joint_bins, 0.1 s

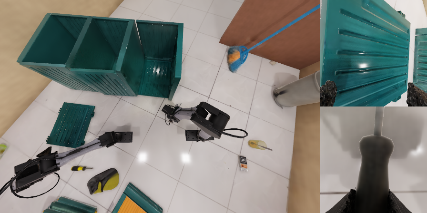R joints 54 106 37 -21 4 82, 155 -127 71, 8 -5 -100, -49 -87 0, 31. L joints 116 156 125 -60 56 20, -85 817 128, 76 33 -56, 61 -6 79, 69. Camera 27 -14 892, 27 0 -96, -2 -100 -1

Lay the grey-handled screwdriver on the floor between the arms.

138 130 129 127 128 133 0 128 128 128 128 128 128 188
